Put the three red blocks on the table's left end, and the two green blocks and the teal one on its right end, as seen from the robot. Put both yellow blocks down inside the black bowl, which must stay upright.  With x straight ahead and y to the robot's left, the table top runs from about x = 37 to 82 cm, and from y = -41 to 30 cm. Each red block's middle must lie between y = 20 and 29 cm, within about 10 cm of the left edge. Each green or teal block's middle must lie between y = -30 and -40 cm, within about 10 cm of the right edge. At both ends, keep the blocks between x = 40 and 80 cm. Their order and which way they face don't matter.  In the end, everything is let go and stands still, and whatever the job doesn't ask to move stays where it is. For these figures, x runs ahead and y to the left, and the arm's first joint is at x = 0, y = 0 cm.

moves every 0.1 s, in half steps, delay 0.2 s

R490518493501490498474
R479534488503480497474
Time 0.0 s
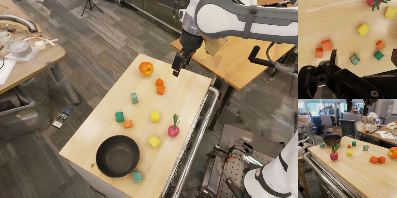C554 R526637384485598490447484417087e621563306

R454574472507460492477
R434608462512442489487
R419636456517428486500
R413652454518422487500
R420646460520426489500
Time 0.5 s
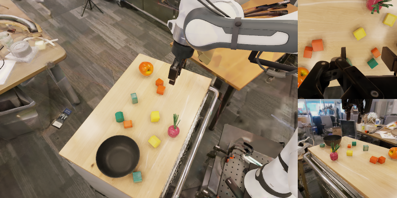C554 R519647379490599490464487408061e616564308

R430636467519430491500
R450604479516446494500
R465576490511460497500
R484540499508476500500
R496516507506486502500
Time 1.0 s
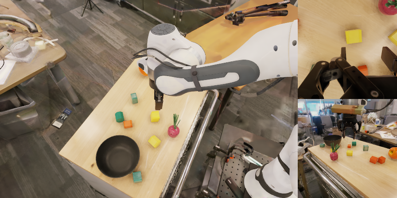C554 R505673370500600497503497400061e602566313

R502500509506490502500
R504496507504494501500
R504496507504494501500
R503496505504496501500
R503496505
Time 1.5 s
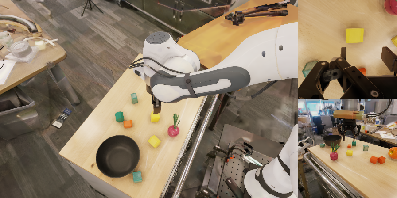C554 R503677370501600498510498401061e598566314

R503496503
R504496501
R504498499
R504498499
R504500499
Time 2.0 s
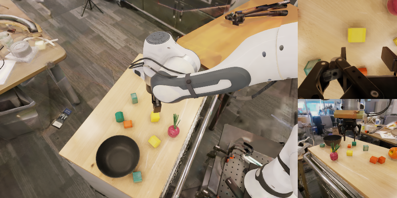C554 R503677371500600500512500401061e598566314

hold
hold
hold
hold
hold
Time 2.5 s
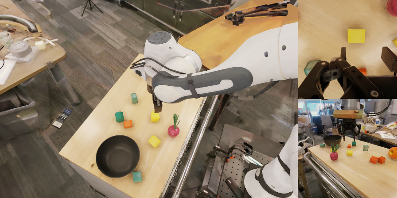C554 R504676371500600500511500401061e599566314

hold
R498516499
R498530501
R499568502
R497600503
R497612503
R495612503
R491586502
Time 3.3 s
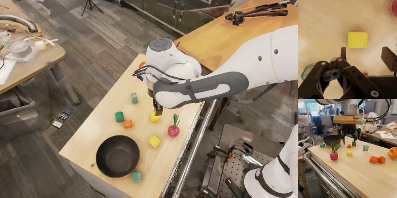C554 R504684371499600501512501401061e597567314

R489564503
R489536501
R489518501
R490508499
R490504499
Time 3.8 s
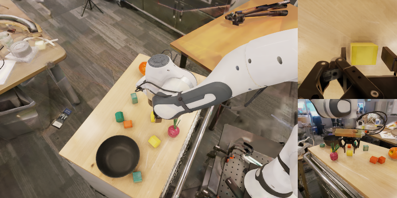C554 R505698371501600502512502401061e590570317

R490504497
R490504497
R490504497496502501460
R492504500498502501460
R493504502498502501460
R493504502500500500460
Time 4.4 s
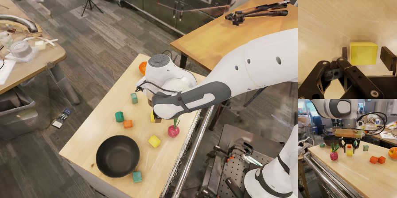C554 R504698371500600501512501401054e590570318

R495502503500500500460
R498502501500500500460
R499502502500500500460
hold
hold
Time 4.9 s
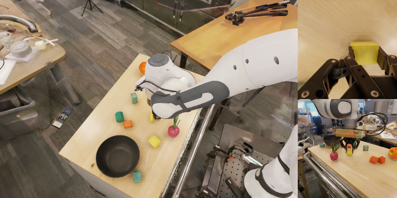C554 R503698371500600500511500401040e589570318

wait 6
R499480496
R498458493501498498490
R480422467500488500490
R467388441501478498490
R449376404501466498490
R437378380501456498490
R429400365503450497490
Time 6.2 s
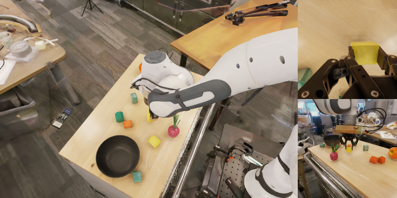C554 R499692367498600499517500402040e590569316

R426424360504446495490
R426454362504446495490
R424474368506446495490
R432508391506452495490
R440534412506458493490
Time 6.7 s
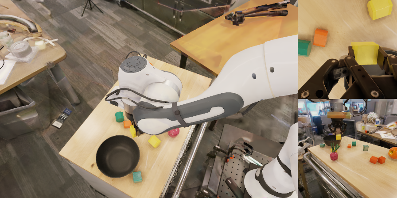C554 R482677340497600498547500412040e591568311

R457556448506470493490
R465566475507480496490
R474562497507488498490
R482552505509492498490
R488536507508494500490
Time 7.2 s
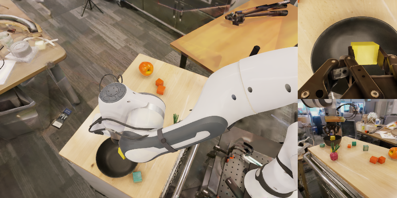C554 R473686324499600496565498424040e582572310

R492524506508496500490
R494514505508498500490
R497508503508498500490
R497504503508498500490
R497502503508498500490
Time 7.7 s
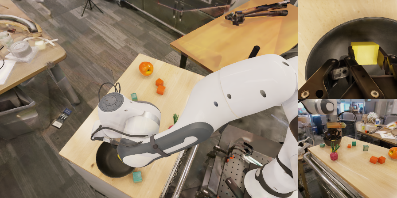C554 R472696324500600496566497425040e576575311

R497496503508498500490
R499492504508498502490
R499492504508498502490
R499492504508498500490
R501492502508498500490
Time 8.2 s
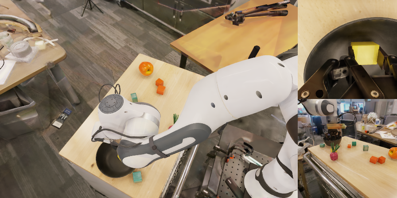C554 R471697324500600496566497425040e575576311

R501492502508498500490
R501492502506498500515
R501492502506500502515
R501492502504502501515
R503492503502504501509
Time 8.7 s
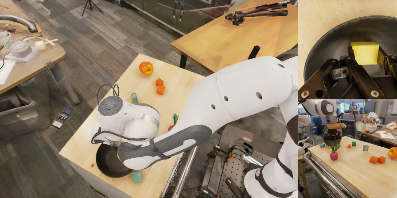C554 R471697324500600498568499427042e575576311

R506492502
R506494502
R506496500
R507500498
R507502498
